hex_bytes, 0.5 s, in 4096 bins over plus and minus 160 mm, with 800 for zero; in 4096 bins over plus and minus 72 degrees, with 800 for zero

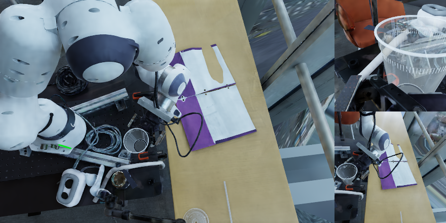R -116 845 150, -53 31 -79, -83 0 55, 80. Camera 913, 0 95 32, 100 0 0

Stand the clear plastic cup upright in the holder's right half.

9CD800760800800800171
